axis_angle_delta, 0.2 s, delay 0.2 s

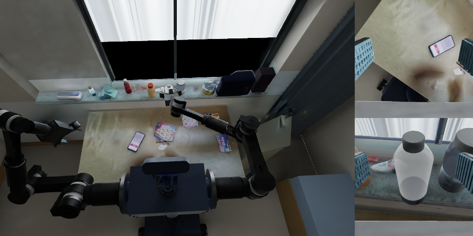R 718 -21 312, 87 9 -49, 10 -99 0, 82. L 301 485 499, 32 -1 -95, 61 -76 21, 84. Camera -133 -28 1413, 49 -3 -87, -5 -100 1

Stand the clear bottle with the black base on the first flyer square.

right position: 3.5 0.4 -4.3; rotation: -0.63 -0.01 0.78 0.2; gripper: 8.4
left position: -0.1 0.0 -0.2; rotation: -0.08 0.94 0.33 0.1
